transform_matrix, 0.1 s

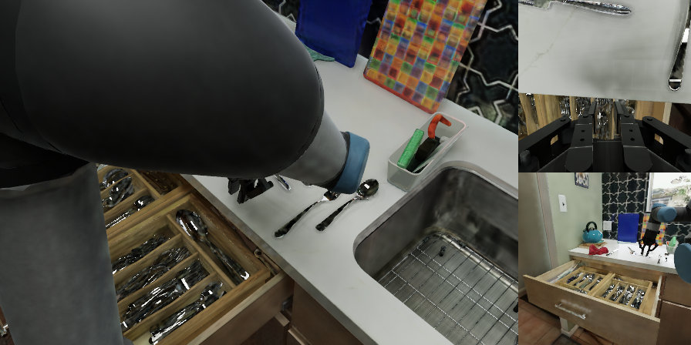R 446 -198 68, 15 11 -98, -93 -32 -17, 20. Camera -130 -3 716, 66 -27 -70, -38 -92 0
matrix: 0.337 -0.930 0.147 0.446 -0.940 -0.324 0.107 -0.198 -0.052 -0.175 -0.983 0.068; gripper: 0.020

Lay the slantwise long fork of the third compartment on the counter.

matrix: 0.339 -0.916 0.216 0.467 -0.941 -0.327 0.088 -0.131 -0.010 -0.233 -0.972 0.054
